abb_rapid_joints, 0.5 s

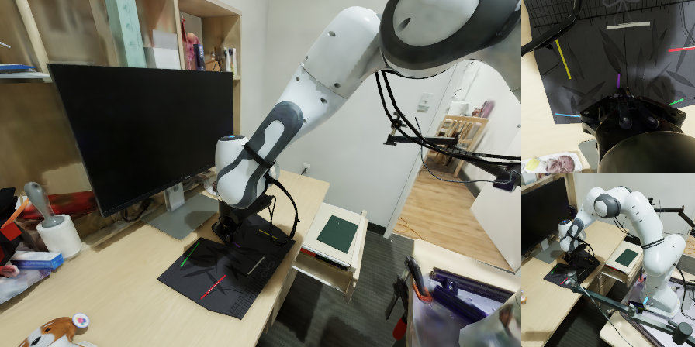R joints -7 46 7 -105 -7 151 13, 630 11 19, 0 3 -100, 13 99 3, 1. Camera 277 390 526, 49 -75 -45, -82 -57 6
MoveAbsJ [-6.7,46.0,7.3,-105.0,-6.8,151.1,12.6], vmax, fine, tool0;
g_MoveTo 0.8;

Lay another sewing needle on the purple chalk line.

MoveAbsJ [-5.3,44.7,5.7,-105.9,-9.0,151.0,13.6], vmax, fine, tool0;
g_MoveTo 0.2;
